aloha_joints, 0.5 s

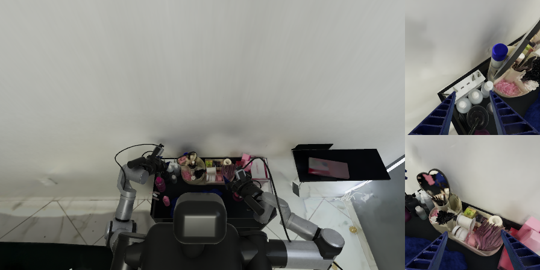R joints -3 -83 19 -141 -15 29 -33, 408 -187 273, 79 45 -42, 50 -87 2, 79. L joints -28 27 3 -108 42 77 105, 516 172 219, 65 -41 -65, -55 -83 -3, 54. Camera -113 -26 1412, 56 -1 -83, 0 -100 1
[-0.486, 0.470, 0.056, -1.883, 0.737, 1.346, 1.837, 0.52, -0.045, -1.442, 0.327, -2.465, -0.259, 0.512, -0.576, 0.77]

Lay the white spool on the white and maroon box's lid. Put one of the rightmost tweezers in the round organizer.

[-0.622, 0.496, 0.020, -1.646, 0.852, 1.314, 2.027, 0.37, -0.477, -1.127, 0.646, -2.419, -0.337, 1.007, -0.662, 0.72]
